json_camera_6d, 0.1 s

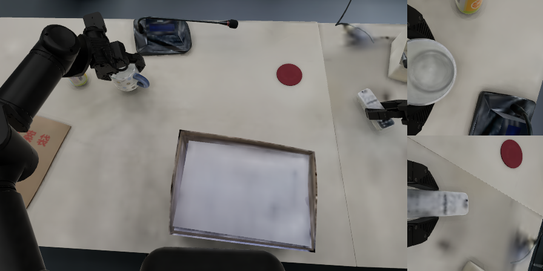R 545 -82 854, -15 -11 98, 92 -37 10, 49. L -263 -208 905, -4 10 99, 95 -29 7, 94. Camera 848, -3 -34 -94
{"right": {"position": [0.545, -0.082, 0.854], "rotation": [-0.350, -0.924, -0.155, 0.925, -0.367, 0.100], "gripper": 0.049}, "left": {"position": [-0.263, -0.208, 0.905], "rotation": [-0.300, -0.950, 0.082, 0.953, -0.295, 0.069], "gripper": 0.094}}

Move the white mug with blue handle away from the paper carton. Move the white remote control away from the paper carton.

{"right": {"position": [0.558, -0.081, 0.864], "rotation": [-0.343, -0.926, -0.158, 0.929, -0.359, 0.091], "gripper": 0.034}, "left": {"position": [-0.275, -0.210, 0.918], "rotation": [-0.313, -0.947, 0.073, 0.949, -0.308, 0.073], "gripper": 0.080}}
